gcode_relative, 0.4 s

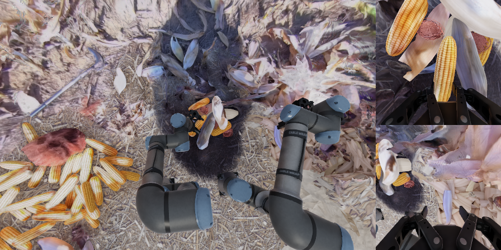R 317 -504 224, -14 13 -98, 0 -99 -14, 87. L 376 -19 13, -4 -36 -93, -67 -68 29, 48. Camera 214 93 1144, 17 -6 -98, -8 -100 4

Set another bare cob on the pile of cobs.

T1 G91 G1 X0.0 Y0.0 Z0.0 A0.0 B0.0 C0.0 S87.5
T2 G91 G1 X0.4 Y3.7 Z11.7 A0.0 B0.0 C0.0 S8.6
